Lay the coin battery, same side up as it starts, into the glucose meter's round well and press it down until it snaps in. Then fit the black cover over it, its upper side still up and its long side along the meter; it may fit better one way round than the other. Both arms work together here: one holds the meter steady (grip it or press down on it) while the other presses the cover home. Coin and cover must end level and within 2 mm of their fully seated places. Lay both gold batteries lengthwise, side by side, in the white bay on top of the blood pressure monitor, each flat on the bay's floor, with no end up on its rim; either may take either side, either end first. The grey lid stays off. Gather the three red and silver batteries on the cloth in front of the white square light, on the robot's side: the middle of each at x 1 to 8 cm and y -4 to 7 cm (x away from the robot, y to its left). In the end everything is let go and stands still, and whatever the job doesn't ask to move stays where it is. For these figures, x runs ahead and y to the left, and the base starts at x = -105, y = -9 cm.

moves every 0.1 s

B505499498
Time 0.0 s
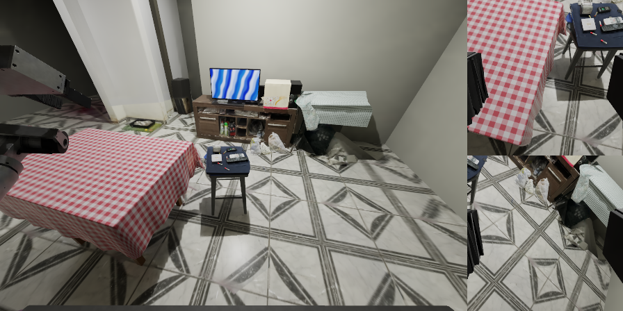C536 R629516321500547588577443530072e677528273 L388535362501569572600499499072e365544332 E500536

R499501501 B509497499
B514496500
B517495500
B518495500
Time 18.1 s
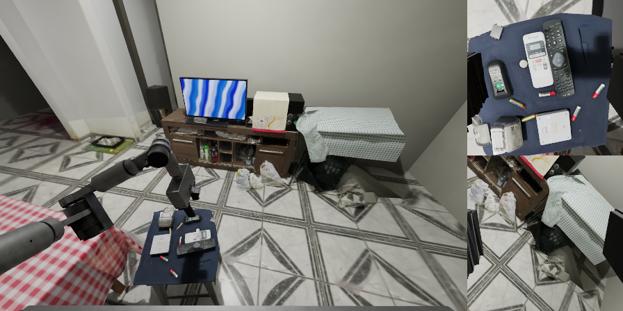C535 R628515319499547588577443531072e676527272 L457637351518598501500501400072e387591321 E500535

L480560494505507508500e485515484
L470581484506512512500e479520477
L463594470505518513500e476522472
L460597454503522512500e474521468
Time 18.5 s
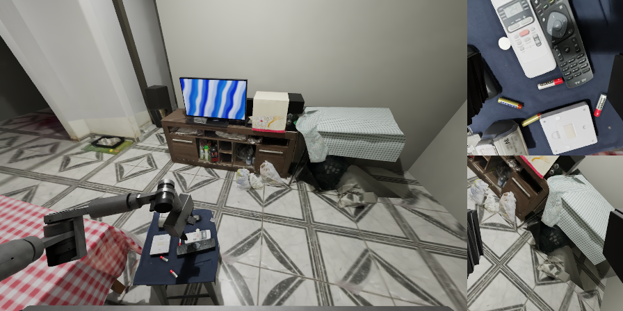C535 R628515319499547588577443531072e676527272 L445675343502600509477509403072e377600310 E500535

L459590440501524510500e474519466
L463576434498524507500e477515468
L471556439496520505500e483511474
L482532459497513503500e490506484
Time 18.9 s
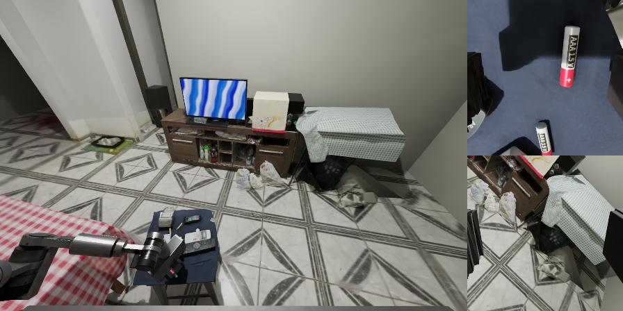C535 R628515319499547588577444531072e676527272 L431704318496600507446504416072e369606299 E500535

L493511483499505501500e496502494
L498502497
hold
hold
hold
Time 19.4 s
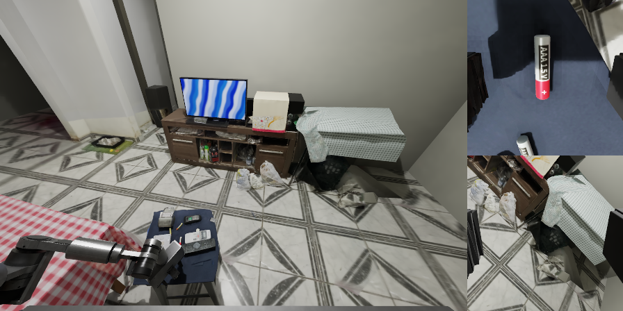C535 R628515319499547588577444531072e676527272 L430706316495600507444503417072e368607297 E500535

L501500501500500500460
L501501502500500500460
L501501502500500500477
L501501502500500500488
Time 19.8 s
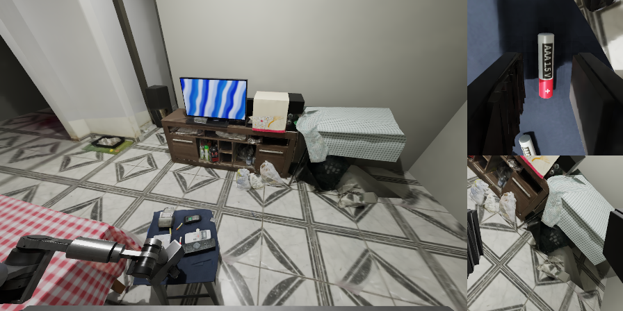C535 R628515319499547588577444531072e676527272 L431706317496600507444503417026e368607298 E500535

L501502502
L501502502
hold
hold
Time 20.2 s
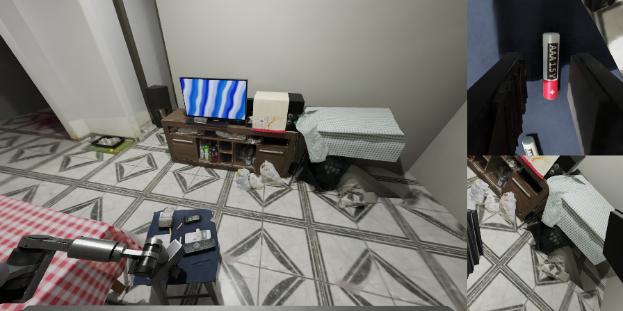C535 R628515319499547588577444531072e676527272 L431706317496600507444504417024e368607298 E500535

hold
hold
hold
L500501500
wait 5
L498503499
L498504497
L499506498
L499507500
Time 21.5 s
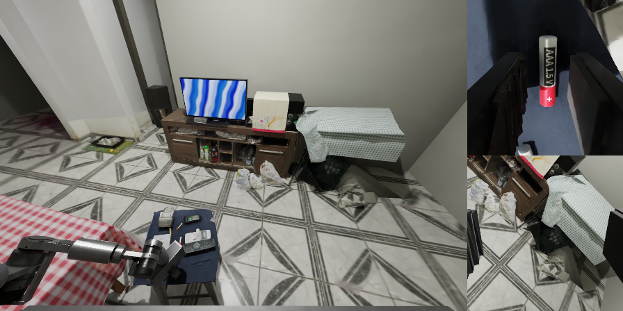C535 R628515319499547588577444531072e676527272 L431708317496600507444504417024e369607297 E500535

L499505500
L500503500
L500502500
L500502500
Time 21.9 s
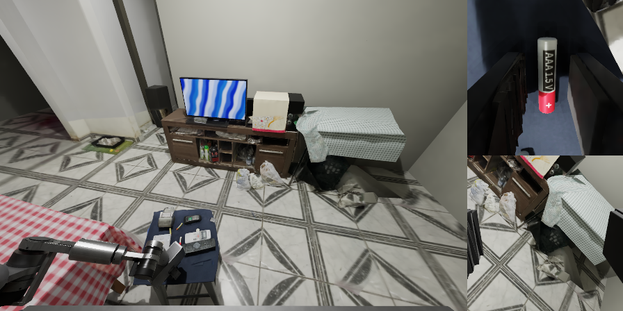C535 R628515319499547588577444531072e676527272 L430710317496600507444504417024e369607297 E500535

L500502500
hold
hold
L499500500499499500483
